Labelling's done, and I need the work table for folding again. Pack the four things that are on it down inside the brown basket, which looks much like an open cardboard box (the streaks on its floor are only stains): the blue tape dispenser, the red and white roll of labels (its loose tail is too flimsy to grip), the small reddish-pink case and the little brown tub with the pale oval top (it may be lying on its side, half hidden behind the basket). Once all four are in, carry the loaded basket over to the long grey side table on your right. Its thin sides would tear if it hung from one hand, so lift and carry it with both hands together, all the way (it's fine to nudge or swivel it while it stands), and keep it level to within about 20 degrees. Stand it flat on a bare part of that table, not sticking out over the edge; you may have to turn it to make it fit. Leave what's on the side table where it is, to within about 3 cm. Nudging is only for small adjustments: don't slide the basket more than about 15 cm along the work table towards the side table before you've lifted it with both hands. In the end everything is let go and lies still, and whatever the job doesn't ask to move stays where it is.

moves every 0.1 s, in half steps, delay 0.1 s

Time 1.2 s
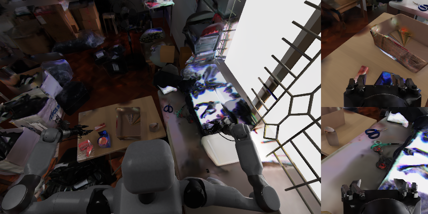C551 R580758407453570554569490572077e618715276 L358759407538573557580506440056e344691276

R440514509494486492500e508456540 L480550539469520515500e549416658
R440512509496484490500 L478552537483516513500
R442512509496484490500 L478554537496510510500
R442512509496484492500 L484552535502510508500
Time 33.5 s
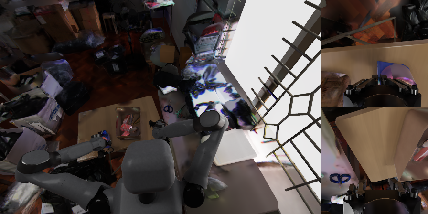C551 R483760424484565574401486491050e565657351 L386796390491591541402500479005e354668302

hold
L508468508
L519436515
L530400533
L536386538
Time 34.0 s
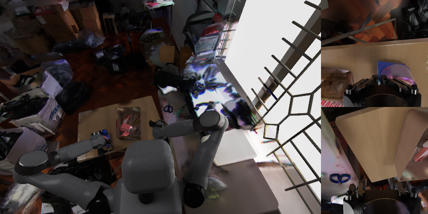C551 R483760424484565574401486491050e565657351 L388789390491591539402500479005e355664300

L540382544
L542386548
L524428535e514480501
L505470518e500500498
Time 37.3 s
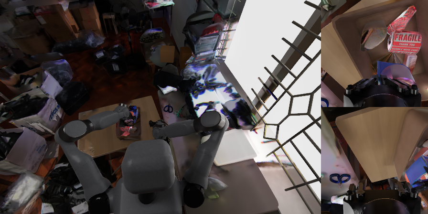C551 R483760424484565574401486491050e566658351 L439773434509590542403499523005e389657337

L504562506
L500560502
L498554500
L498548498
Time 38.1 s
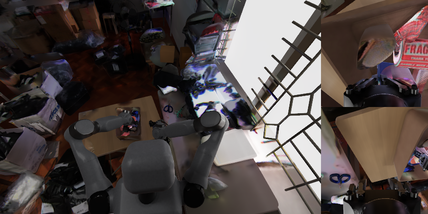C551 R483760424484565574401486491050e567658352 L440792435509591541403499523005e391667345

L498512500500502500514
L500506500500502500514
L498504500500500500511
L498504498
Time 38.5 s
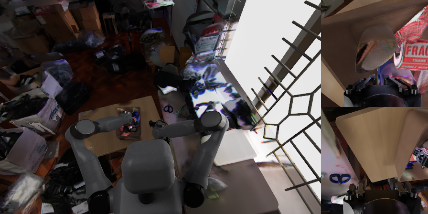C551 R483760424484565574401486491050e567659352 L440794435510590541403499524015e392669346

L498504498
L498504498
L498504498
R478508499
R456514500
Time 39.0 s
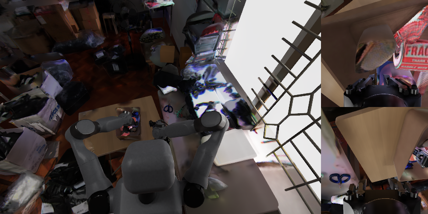C551 R482760424484565574401486491050e566659352 L440794435510590542403499524017e392668346

R444516501 L500472498
R448514502 L500442500
R466510504 L500444504
R470508503 L492444504
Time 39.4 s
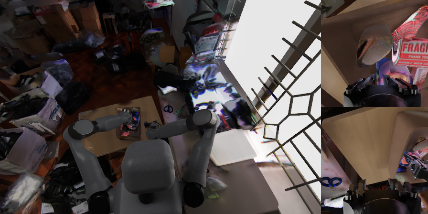C551 R472763424484565574401486490050e557662357 L440788435509591541403499524017e391665343

R468510503 L480440497498498498500
R460510500e475526519 L474424503
R478506501e495524514 L486452505
R468510501 L474464503500494494533e493476478
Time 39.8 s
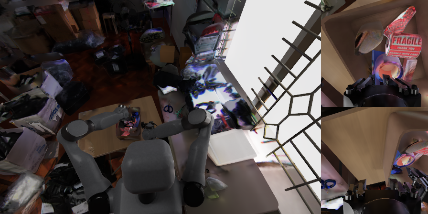C551 R466765424484565574401486491050e552665361 L436777435510591541403500523017e388659338

R452514502 L456464498497490488533e483476471
R440516501 L434464505500486490523
R444516503e463540522 L436478503498486490506
R468510501e489538517 L442490501495486488500
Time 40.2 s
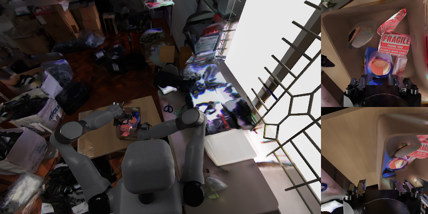C551 R457768424484565574401486491050e545668364 L428771435513591540402507516048e384656333

R490506500 L438490503497484486500
L438494503495484486500
L438496501495484486500e485498485
Re516524505 L440496503495484488500e489496488
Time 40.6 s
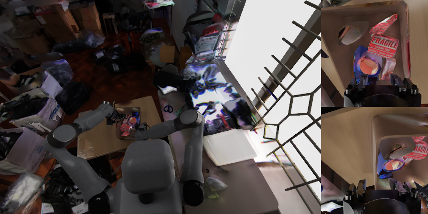C551 R454769424484565574401486491050e544673366 L417769435519590539402518506048e378658329

Re520530507 L434496501496484490500
L460496504498492492500
L464500502498494494500
L466500500498492494500e502494498
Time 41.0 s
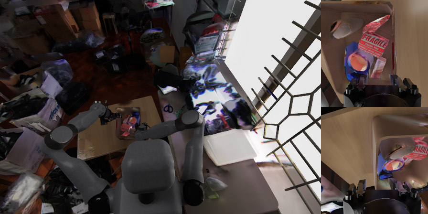C551 R454769424484565574401486491050e545676366 L407769436522590538403524497048e375659327

Re516524503 L462498500498492494500e506492498
Re516528505 L474498499
L480498501498496498500
L482498501
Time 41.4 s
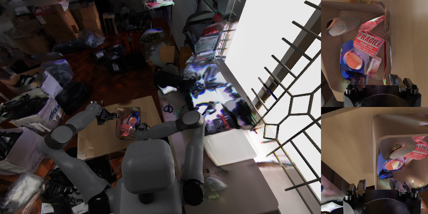C551 R454769424484565574401486491050e547679367 L401769436523590538404528493048e376658327

L478498501500496498500e508492502
L480500499498496498500e512488503
Re514522503 L480498499
Re514522503 L482498501500498498500
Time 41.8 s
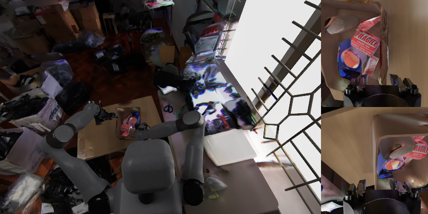C551 R454769424484565574401486491050e547679367 L398769436524590537405529490048e377657328

L484498499
L488500499e510492504
L496500498e514490505
hold
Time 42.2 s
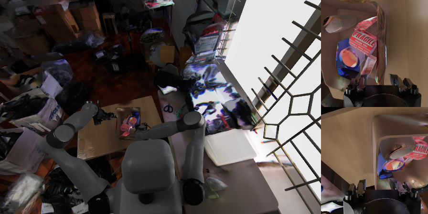C551 R454769424484565574401486491050e548681367 L396769435525589537405530490048e377657328

hold
hold
hold
hold
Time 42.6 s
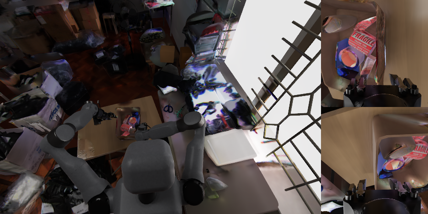C551 R454769424484565574401486491050e548682367 L396768435524590537405530490048e378657328

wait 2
R497516512 L508520508
R495532526 L517540515
R495542530 L521556513
R495540532 L517556515
R493540532 L513550513e522522535
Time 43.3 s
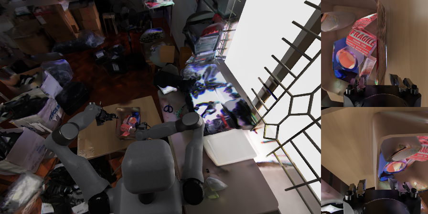C551 R453775429483565574401485491050e547686369 L398776438524589538405530490048e380660332

R493540532e492540506 L513542513e523518531
R495536526e494540506 L502526506
R495532522 L498512500
R495514514500500502460 L500502500500498500460
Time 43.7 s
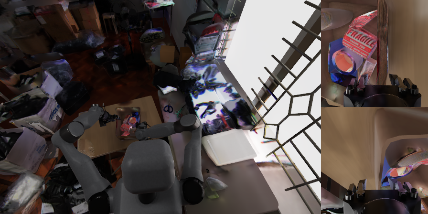C551 R452782435484565574401486491050e545692370 L400782440524589538405530490048e383663337

R498504504500500500460 L500502500500500500460
R498502500500500500461 L500502498498500500462
R498500500500500500480 L500502498498500500480
R498500500500500500494 L500502498500500500490
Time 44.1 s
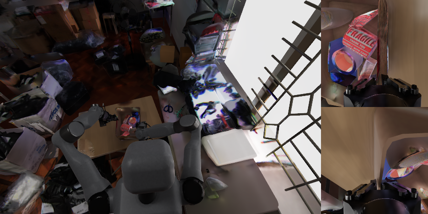C551 R451783436484565574401485491006e544694370 L400782441524589537405530489010e383663337

R500500500500500500495 L500500500500500500490
R500500500500500500495 L500500500500500500490
R498500500500500500495
R500484500 L500484500
R500468500 L500468500
R498440502 L500440502
R498418508 L498418510e515454481
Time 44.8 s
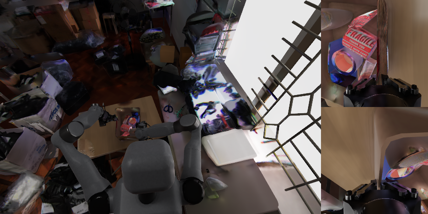C551 R452781435484566573401486491005e545692370 L400780439524590536405530489010e383662336

R496416508e520472493 L499416512e519454481
R498424506e520478493 L498424510
R496452506 L498452508
R498474506 L500476508
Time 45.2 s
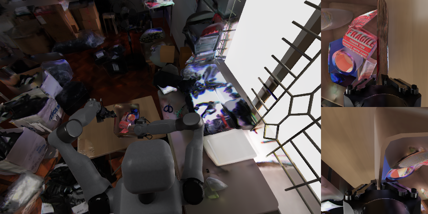C551 R452768435484566573401486491005e547687369 L400767439524590536405530489010e385655333

R498488504 L500490506
R498488506 L500488508
R498488506 L500488508
R498488506 L500488508
R498488504 L500490508
R498492504 L500494506
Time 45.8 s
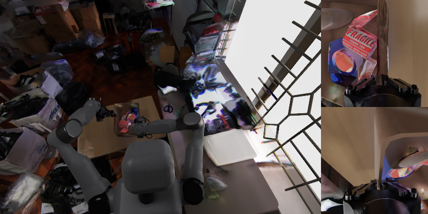C551 R452767436484566574401486491005e548686368 L400766440524590537405530489010e386654333

R498494502 L498496504
R498496500
hold
hold
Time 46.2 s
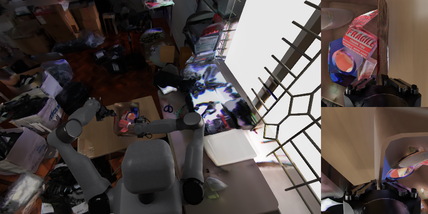C551 R451766436484565574401486491006e549686368 L400765440524590537405530489010e386653332

hold
R516486493 L518488493
R533474488 L533476486
R547472484 L547470482
R549476480 L551474478
R553482478498498498495 L553480476
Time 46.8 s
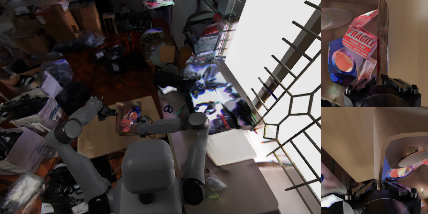C551 R458761434483565574402485491006e555683366 L406760438524589538405530489010e388649330

R555484477 L555484475500500500490e531466489
R557492477 L557490475e534468490
R555498475 L555494471
R555502473 L555498471498498500490
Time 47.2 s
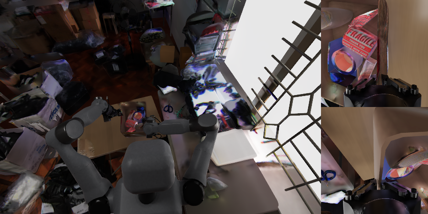C551 R469757430483565574402485491006e567680361 L417757434524589538405530489010e393643327

R557502475500498500495 L557500473
R557504475 L559502473
R557506475 L557504471
R555506475 L557504471e504492494
